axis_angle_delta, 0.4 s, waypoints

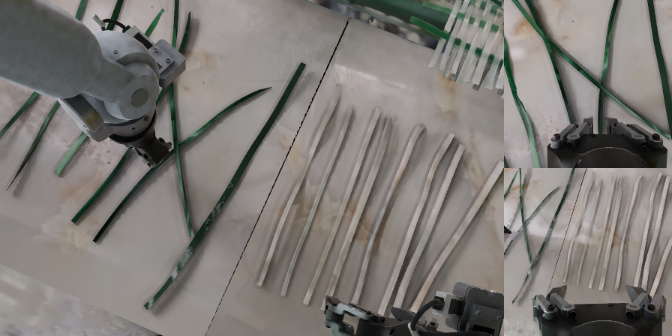R 282 -128 157, 29 34 -90, 23 -93 -28, 89. L 386 221 41, 0 1 -100, -35 -94 0, 19. Camera 173 -28 956, 27 11 -96, 37 -93 0

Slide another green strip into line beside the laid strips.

right position: 0.0 0.0 0.0; gripper: 8.9
left position: 0.0 -0.3 -2.9; rotation: 0.04 0.14 -0.99 0.5; gripper: 1.9
